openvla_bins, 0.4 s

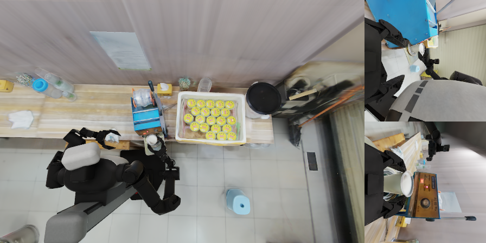R -254 147 1207, -63 -76 17, 78 -61 13, 77. L -493 164 1139, 91 36 23, -32 93 -20, 92. Camera 1456, -1 -22 -98

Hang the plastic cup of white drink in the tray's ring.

128 129 145 128 128 128 204 128 128 128 128 128 128 254
